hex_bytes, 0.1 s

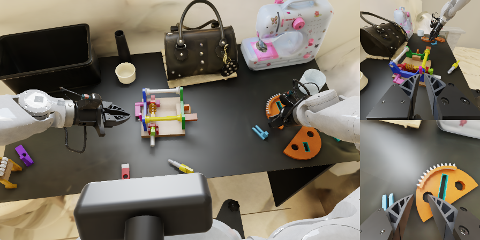R 341 839 500, -22 87 44, 89 0 46, 32. L -170 732 451, 83 50 26, 31 -2 -95, 18. Camera 856, 0 86 51, 100 0 0

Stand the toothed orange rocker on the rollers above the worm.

7FE80180F800800800A46800800800800800800CD5
